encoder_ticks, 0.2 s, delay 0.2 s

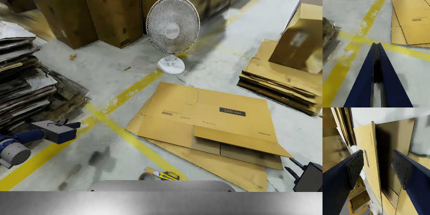R joints -121 77 141 -80 95 47 16, 408 -650 160, 83 -8 -54, -51 24 -82, 44. L joints -76 -52 105 -117 -23 44 -11, 559 422 282, 70 -25 -67, -34 -94 -1, 0. Torso joints 11. Base. Camera 117 1 925, 66 0 -75, 0 -100 0
670,2925,3649,1136,3131,2579,2230,44,1180,1458,3239,711,1787,2544,1925,0,11,0,0,2048

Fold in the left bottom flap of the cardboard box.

670,2925,3649,1136,3131,2579,2230,43,1180,1458,3239,712,1786,2544,1925,0,11,-7,19,2068
